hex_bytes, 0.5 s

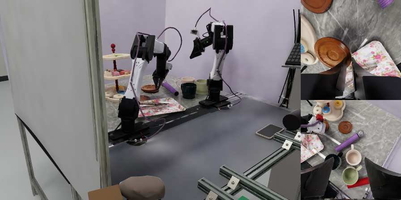R 267 326 1646, -85 47 25, 28 0 96, 87. L 47 487 1490, -2 94 35, 91 16 -38, 11. Camera 583, 0 36 93, 100 0 0

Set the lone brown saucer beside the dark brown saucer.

80080080080080080000BA04948A1B80281B7F5FFF
